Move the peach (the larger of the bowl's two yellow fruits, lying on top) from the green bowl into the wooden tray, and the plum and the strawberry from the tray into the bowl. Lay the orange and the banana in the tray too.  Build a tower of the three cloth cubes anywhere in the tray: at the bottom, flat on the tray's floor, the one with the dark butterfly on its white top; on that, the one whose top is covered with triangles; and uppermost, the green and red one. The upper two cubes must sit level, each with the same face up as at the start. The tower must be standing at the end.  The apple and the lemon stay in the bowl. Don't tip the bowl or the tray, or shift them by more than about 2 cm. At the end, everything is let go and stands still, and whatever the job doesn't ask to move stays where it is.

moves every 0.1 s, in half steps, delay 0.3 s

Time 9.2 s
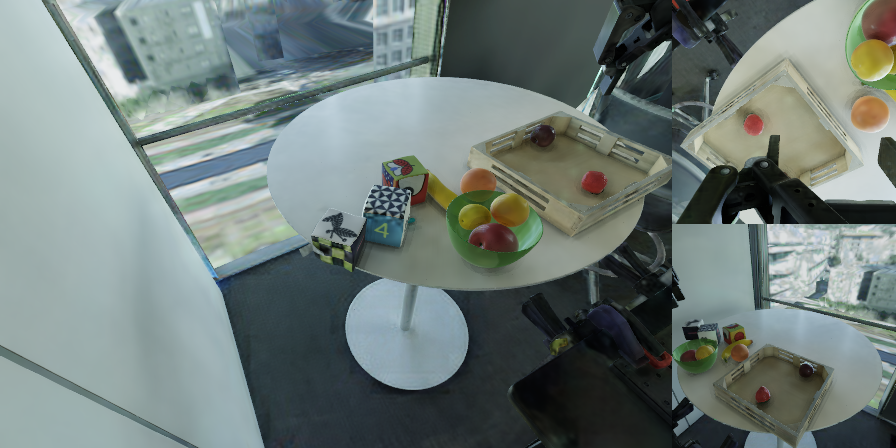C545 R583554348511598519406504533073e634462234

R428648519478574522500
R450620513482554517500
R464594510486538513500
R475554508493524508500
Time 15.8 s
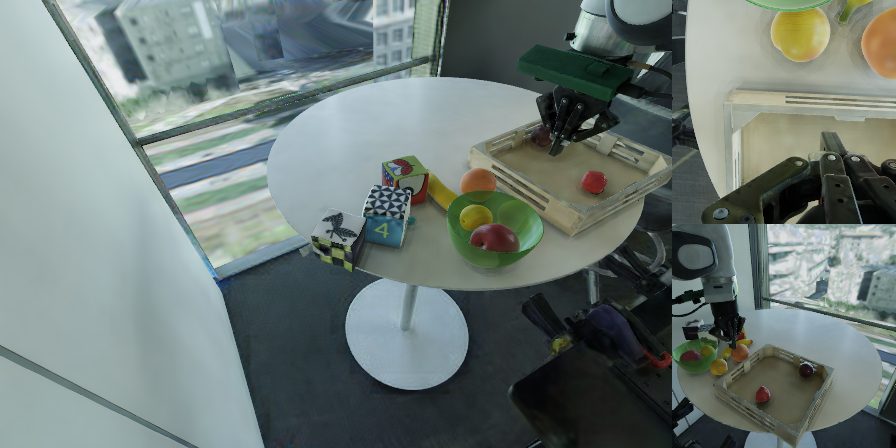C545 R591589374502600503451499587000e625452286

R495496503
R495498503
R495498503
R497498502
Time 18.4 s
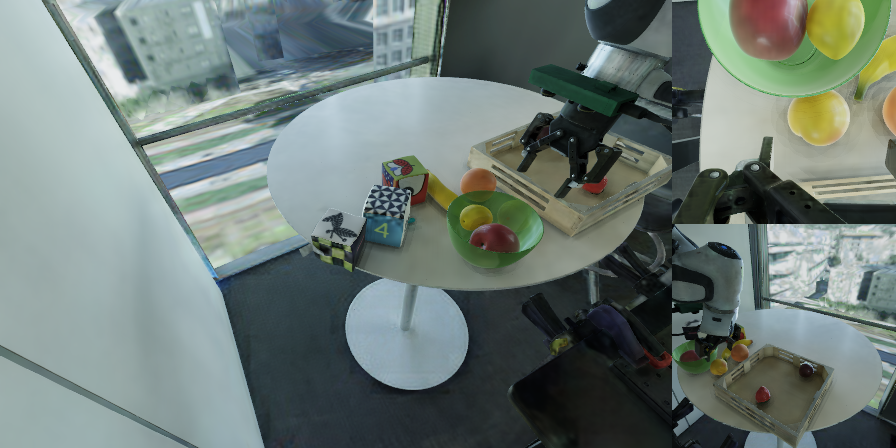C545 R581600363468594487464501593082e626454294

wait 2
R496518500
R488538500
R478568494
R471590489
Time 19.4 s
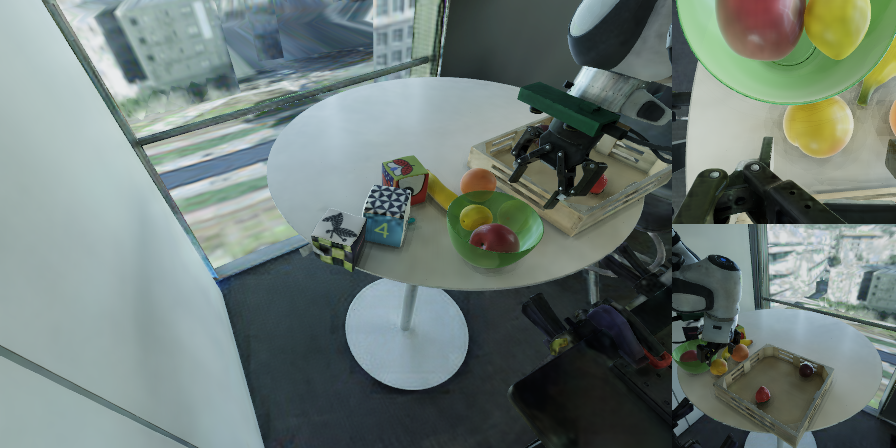C545 R578610362469594488464500593082e626458304

R487522498
R489508502
R492500502
R492498502
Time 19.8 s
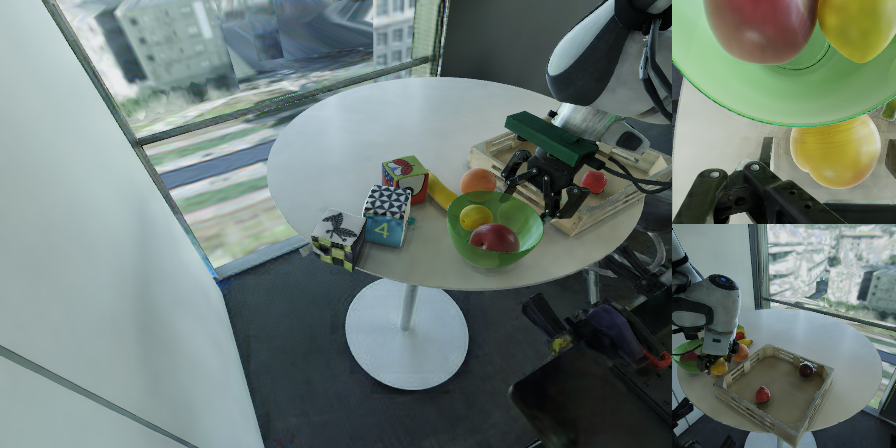C545 R576618361469594487464501593082e626462312

R494498501
R495498499
R495498499501500502460
R497498499501500502460
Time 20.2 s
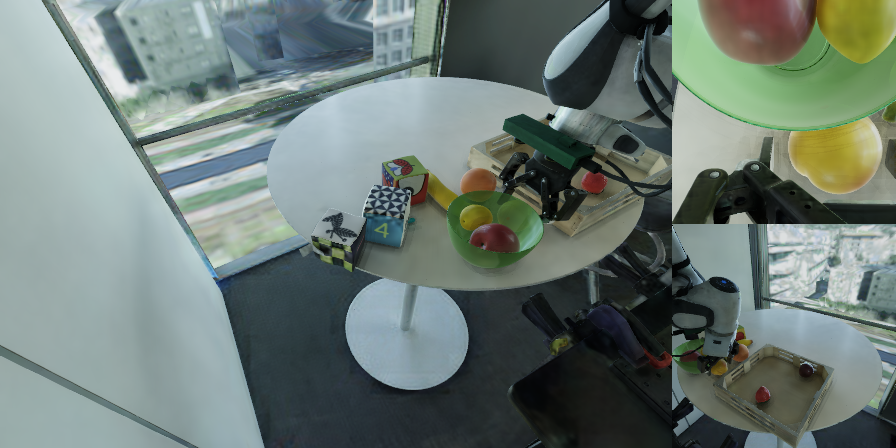C545 R576619361469594487464501593082e626462314

R500498500500500500460
R503500501498500501460
R504500500498500501460
R506500499498500501460
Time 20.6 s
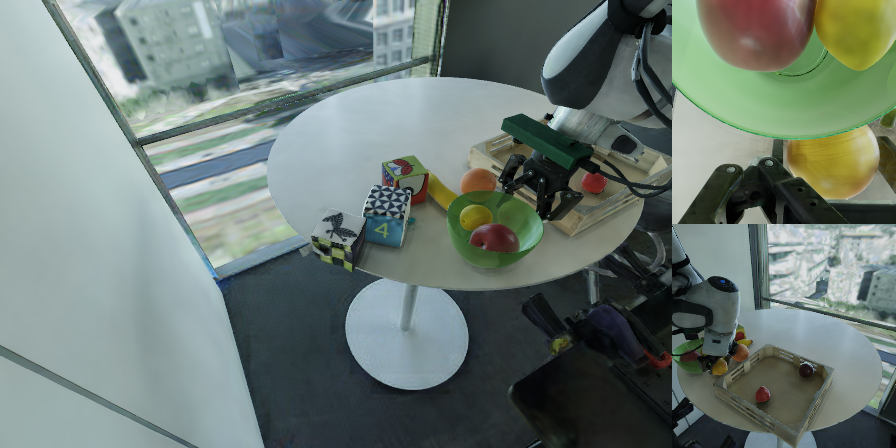C545 R574618361468594488464500593059e625462314

R503500498498500501460
R502500496498500501460
R500500496
R499500494
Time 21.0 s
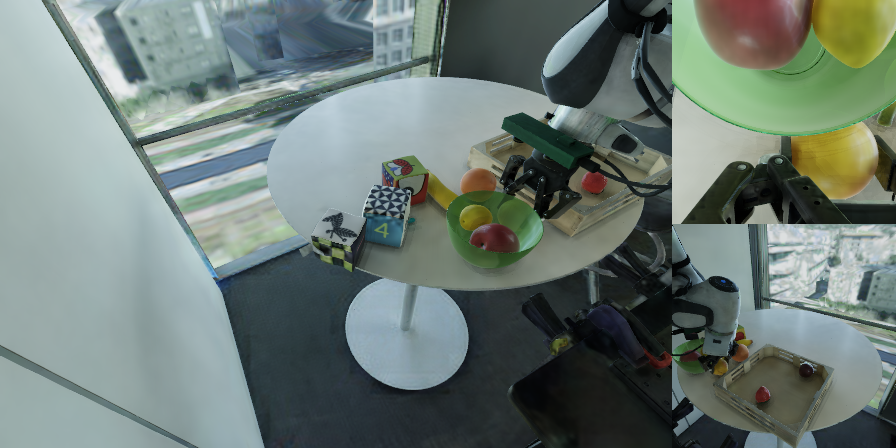C545 R575618362468594488465500594058e626462314

R499500494
R500500496
R500500496
R500500496
R500500496
R509486504
R520470511
R539434528502500496490
R554398545505500493490
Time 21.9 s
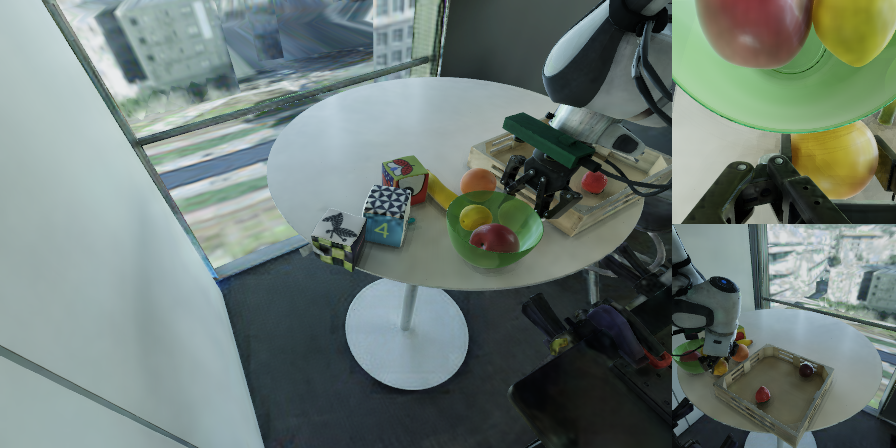C545 R575618361468594487464501593058e626462313

R554376549509500488490
R548368546510502485490
R560394562510502478490
R576422583513504474490
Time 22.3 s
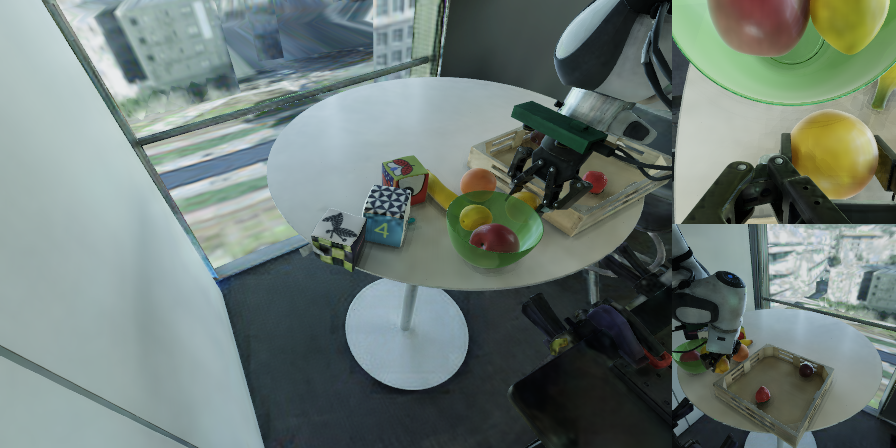C545 R580610365468593485463502593058e627459307

R588458604512504472490
R594486617510506473490
R573500597507506477490
R546508575506506483490
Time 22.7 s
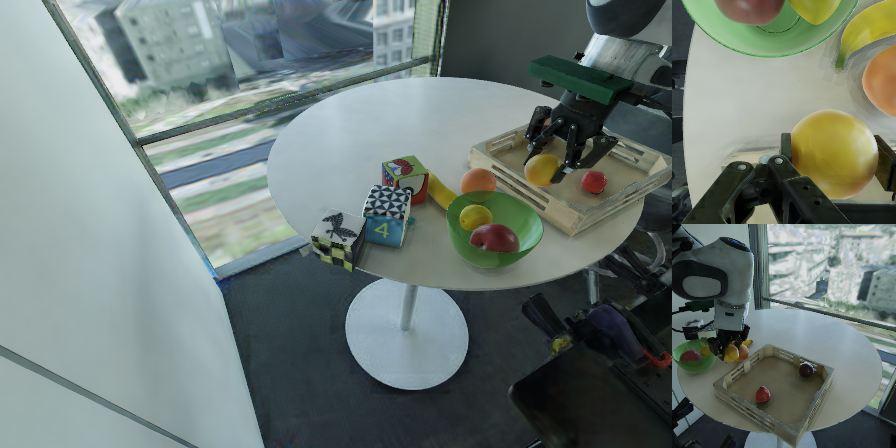C545 R589597374478597491462500593058e628455298

R524508553504504486490
R513504541506504487490
R530508568507504484490
R551514595509504481490
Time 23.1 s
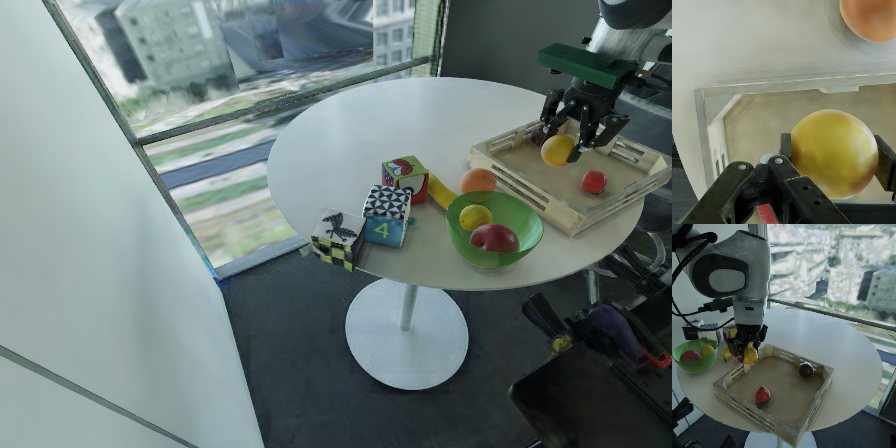C545 R599598384487599493463501593058e630456302

R572530623511504480490
R582548637510504482490
R562566614508504486490
R537578592507504492490
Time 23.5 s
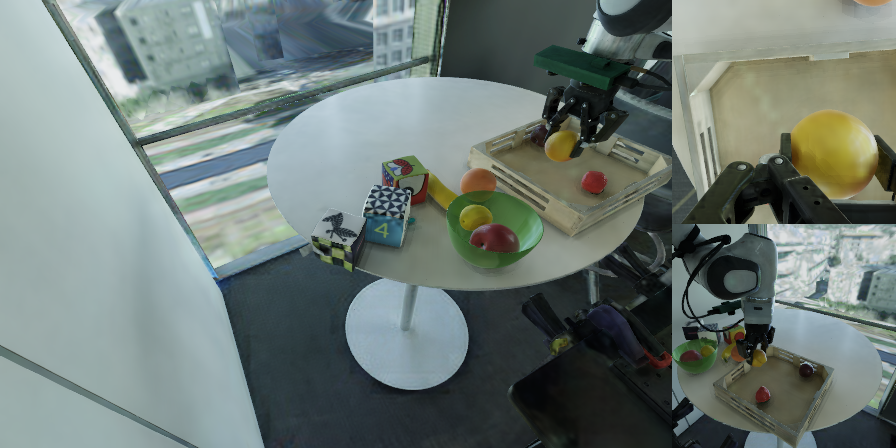C545 R607600393494600496463502593058e632459308

R510574564506504494490
R494562545507502496490
R489544532507502496490
R492528526509502495490
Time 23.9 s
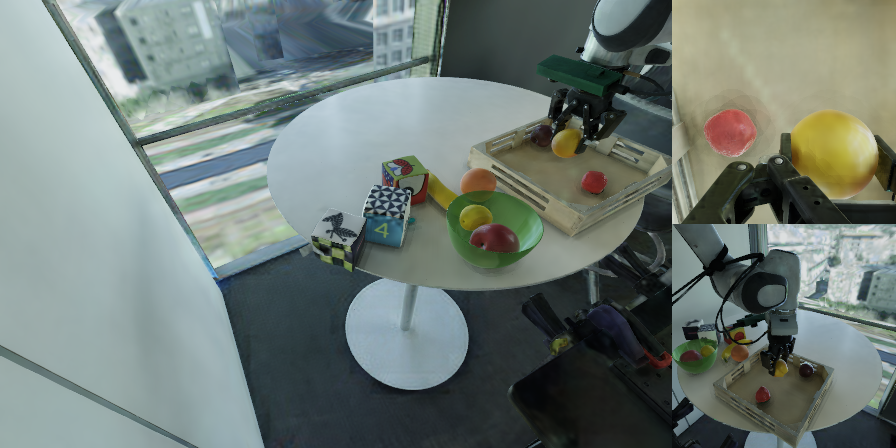C545 R617610403498600496464503593058e634466319

R495512524509502495490
R496500525510502497490
R496494525510502497490
R497492527510502497490
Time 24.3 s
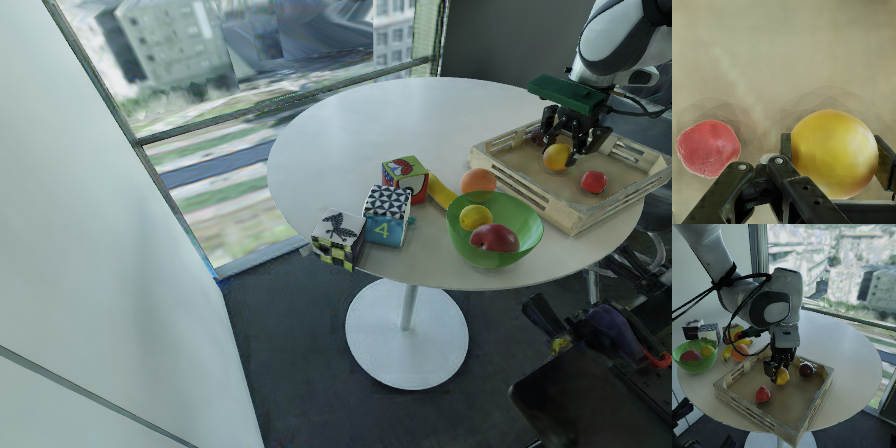C545 R616617404498600495463504593058e634470325

R498492524509502495490
R498492524509502495490
R498494520507502496516
R496496514505502497516
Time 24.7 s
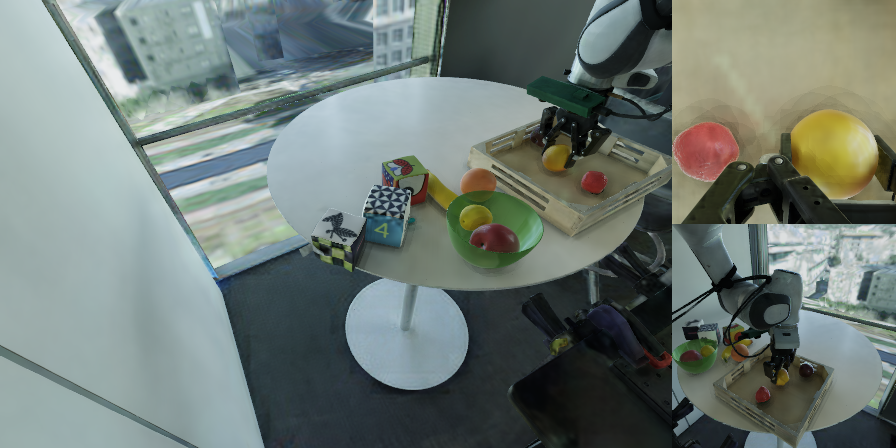C545 R616617405498600496463503593058e634470325

R499498505503502498516
R501500502502502499509
hold
hold
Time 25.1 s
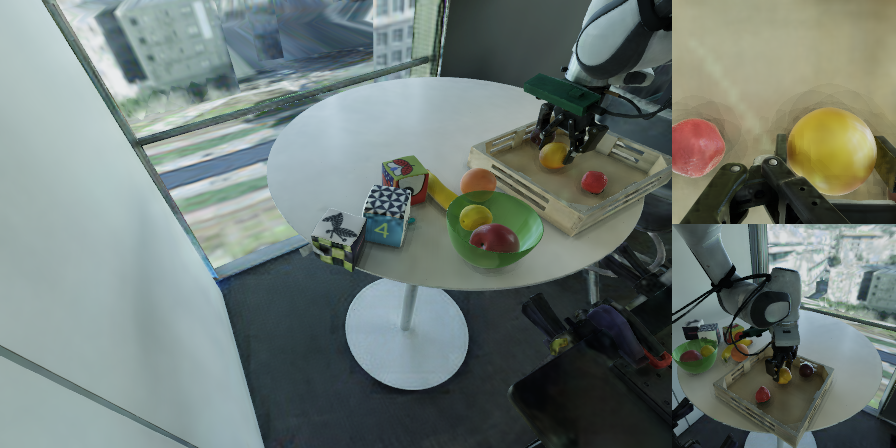C545 R615616407500600499464501593073e633470325

hold
hold
hold
hold
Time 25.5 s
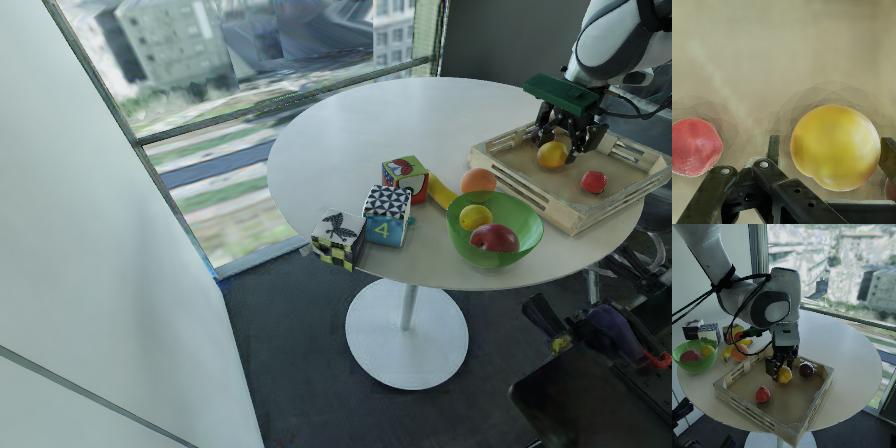C545 R615616407500600499465501594073e633470325

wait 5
R499482498
R499464498
R501438506500484500500
R503414512498466501500
R505416520498438501500
R510426529497418502500
R513448534496404500500
R513466539496398500500
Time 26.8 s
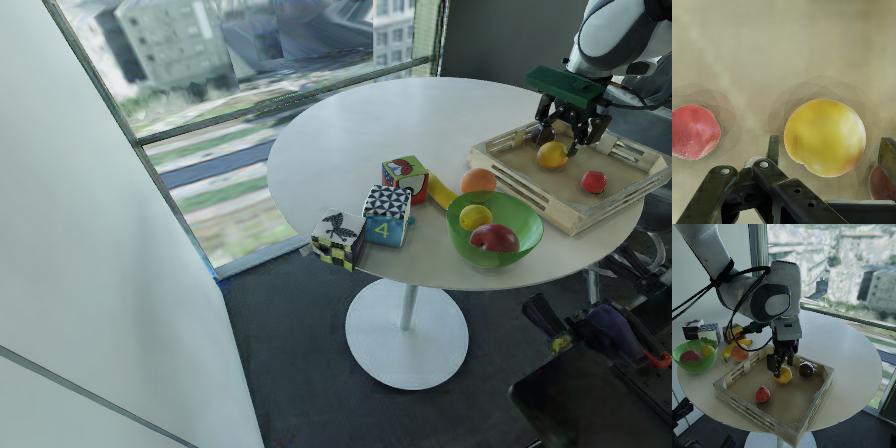C545 R615609410501600501453499588073e634468323

R513478541496396500500
R509486543496394500500
R508492546494392501500
R508496549494392501500
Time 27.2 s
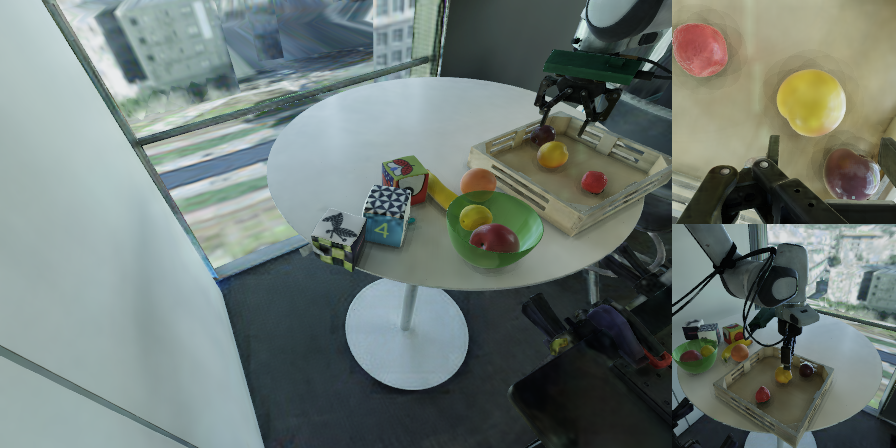C545 R617602414501600501417500556073e636467321

R509496555494392501500
R511496558496394500500
R510496561497404502500
R509496559495412503500
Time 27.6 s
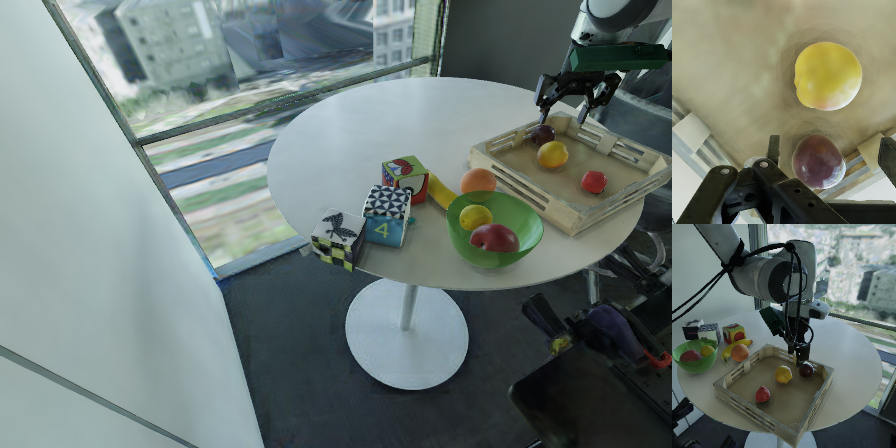C545 R618602420501600501400501506073e639469324

R506496545495440503500
R505496532495464503500
R502496520497482502500
R500494512497488502500
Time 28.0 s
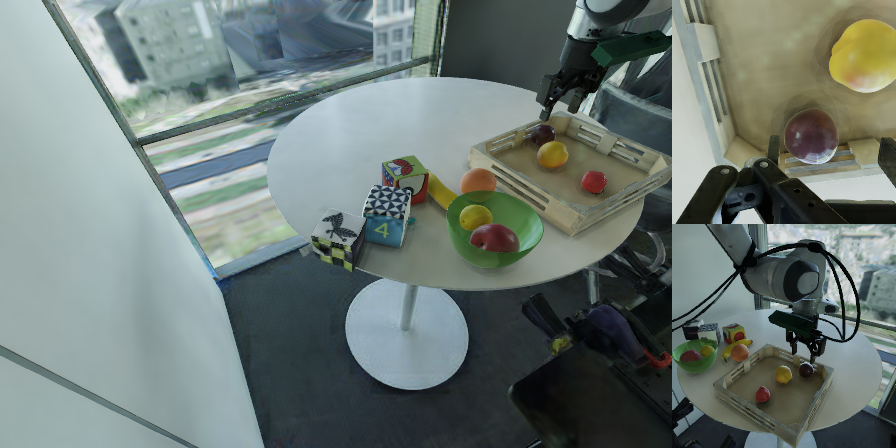C545 R619601427501600501407501464073e642472327

R501494509497492502500
R501492506496494500500
R504494507
R503496505
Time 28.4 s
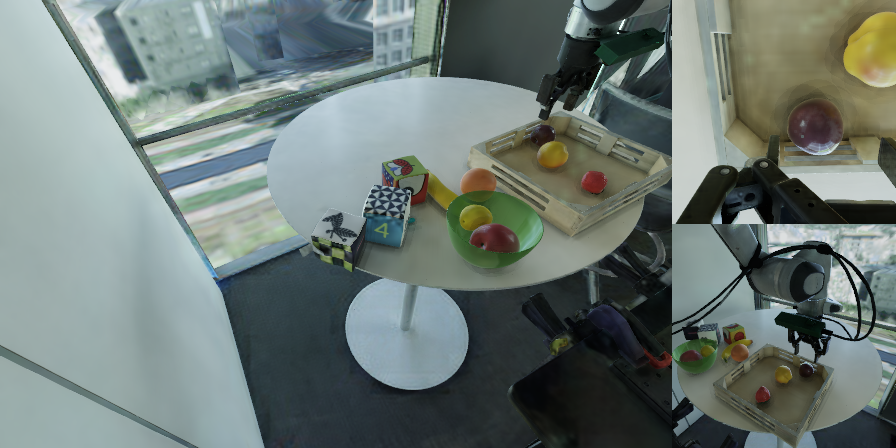C545 R619602428500600500409500458073e643474329

hold
hold
hold
hold
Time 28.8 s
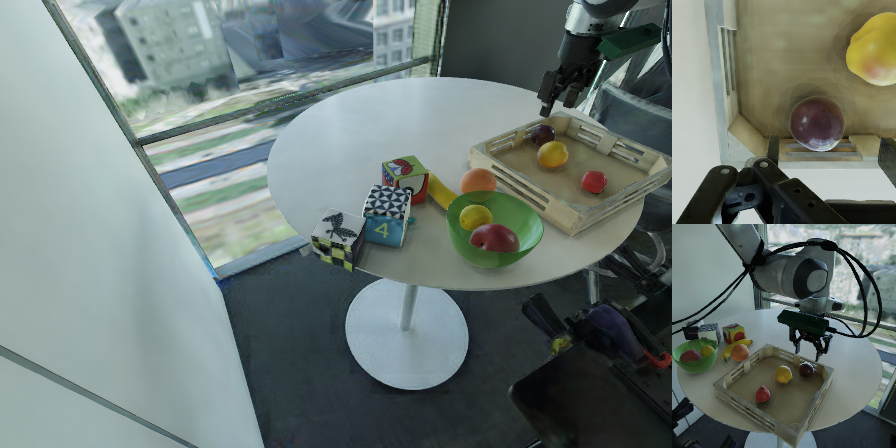C545 R620601430500600499410500457073e643475329

hold
hold
hold
R499518503
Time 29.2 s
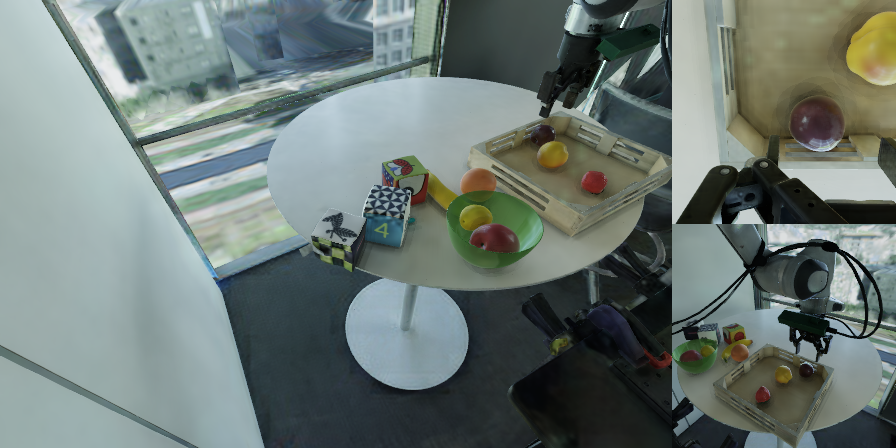C545 R620601429500600499410499456073e644476330

R498538508
R498566508
R497588511
R498586513
R496576514
R495556512506504499500
R496538509506504499500
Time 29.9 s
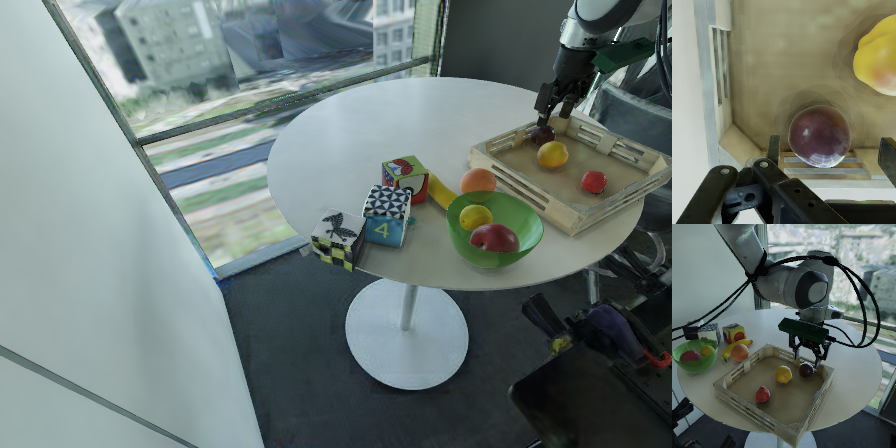C545 R620611429500600497411498455073e644479333

R498520508506504499500
R498508508506504499500
R501502509505506497500
R500502507505506497500
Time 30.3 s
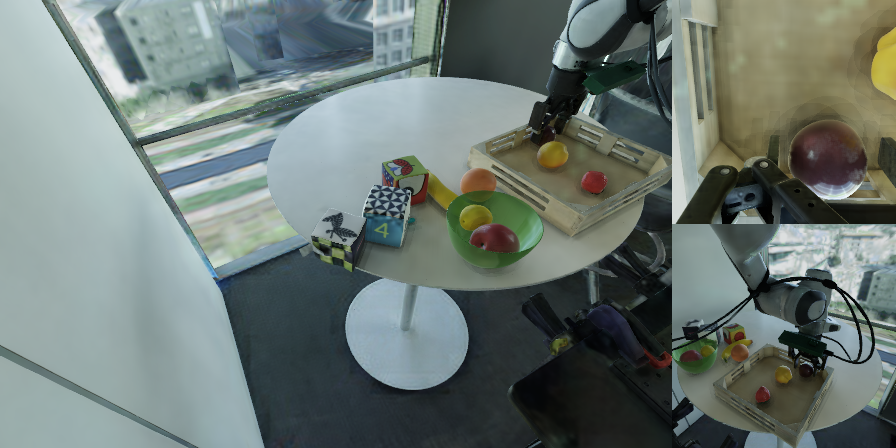C545 R619618429499600497411498455073e645483337

R500502507505504497460
R500502507505504497460
R499500505503504498460
R499500503502504499460
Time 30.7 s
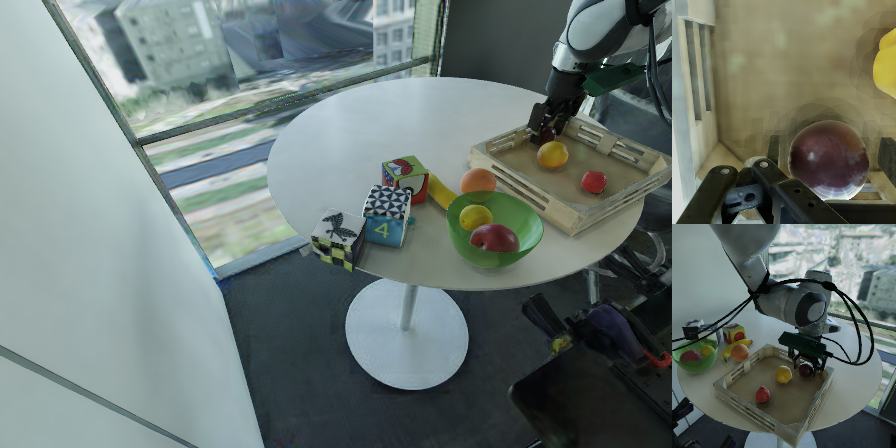C545 R619618429499600498411498455071e645483337

R500500500502502499460
R502500499500500500460
R502500499500500500460
hold
